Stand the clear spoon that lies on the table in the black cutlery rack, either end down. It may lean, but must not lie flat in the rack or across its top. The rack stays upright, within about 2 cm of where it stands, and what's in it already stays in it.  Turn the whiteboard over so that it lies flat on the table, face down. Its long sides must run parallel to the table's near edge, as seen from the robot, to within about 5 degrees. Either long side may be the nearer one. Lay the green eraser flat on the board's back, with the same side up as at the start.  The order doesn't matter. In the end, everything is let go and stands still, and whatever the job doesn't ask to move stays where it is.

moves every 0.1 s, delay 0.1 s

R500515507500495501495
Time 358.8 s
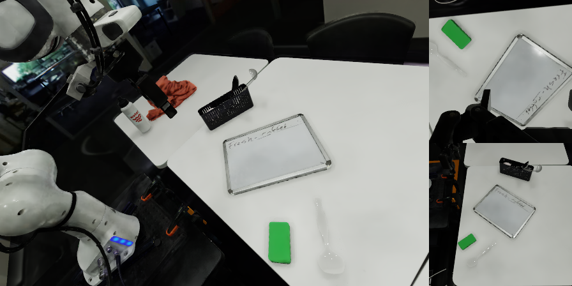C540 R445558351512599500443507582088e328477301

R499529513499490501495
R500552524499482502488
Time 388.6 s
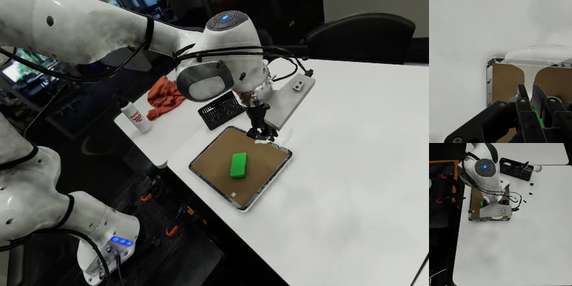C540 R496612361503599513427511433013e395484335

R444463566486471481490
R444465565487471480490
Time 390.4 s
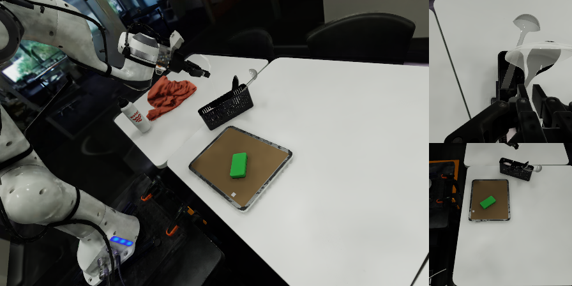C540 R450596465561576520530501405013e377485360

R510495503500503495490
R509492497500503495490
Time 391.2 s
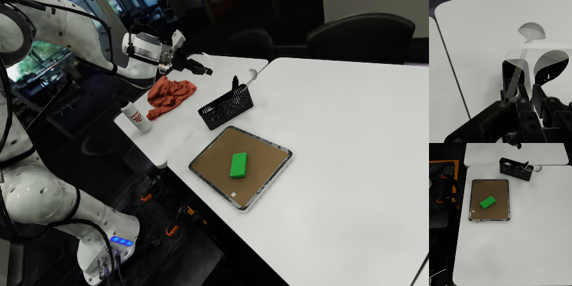C540 R452596468565574519528500404013e378487363

R498497497
R499499497
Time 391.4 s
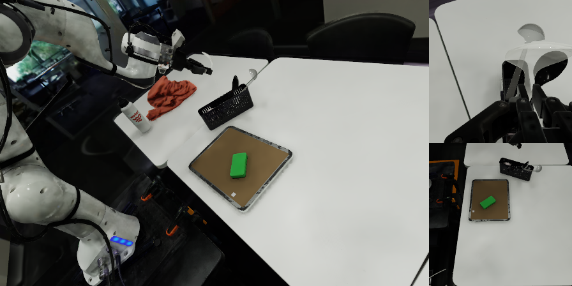C540 R452595468565573519528500404013e378487363

R499500497
R499501497
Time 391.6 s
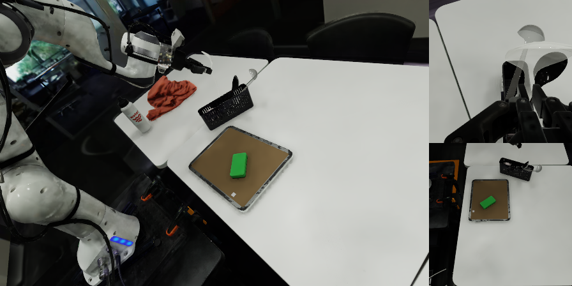C540 R452595468565573519528500404013e378487363

R499501497
R499501497
R499501498
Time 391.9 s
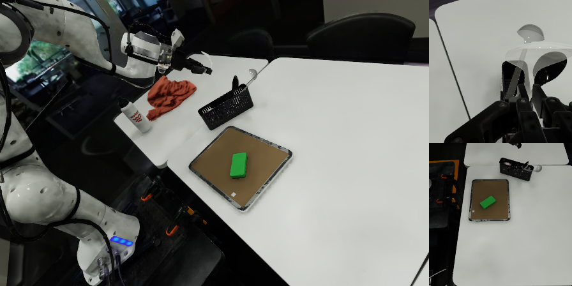C540 R452595468565573519528500404013e377486362

hold
hold
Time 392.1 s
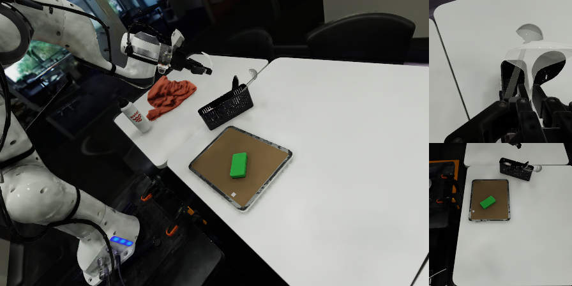C540 R452595467565573519528500404013e377486362

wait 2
R497506499
R494513497
R493527496
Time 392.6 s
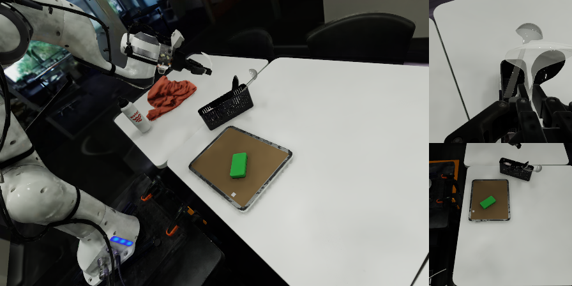C540 R452595467565573519528500404013e377486362

R494540497
R495550498
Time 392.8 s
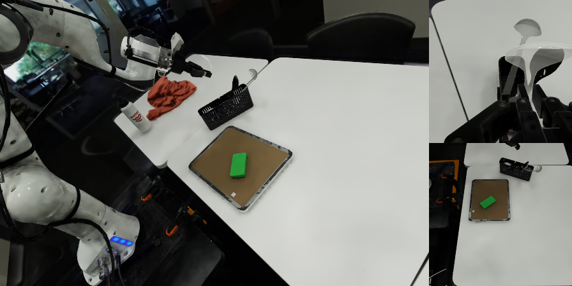C540 R451598465566573518527499404013e377486363

R497557501
R498554504
